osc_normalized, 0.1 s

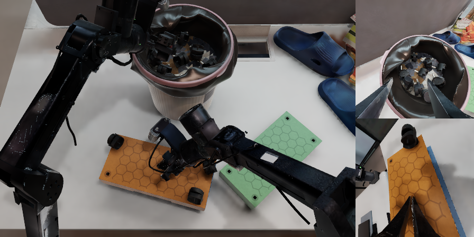R 254 54 99, -6 69 -72, 74 -45 -50, 0. L 499 63 303, 65 -37 -67, -49 -87 0, 67. Camera 3 -4 855, 45 2 -89, 2 -100 -2

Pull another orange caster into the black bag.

[0.000, 0.000, 0.000, 0.000, 0.000, 0.000, 1.00, 0.000, 0.000, -0.003, 0.006, 0.006, 0.005, -0.71]
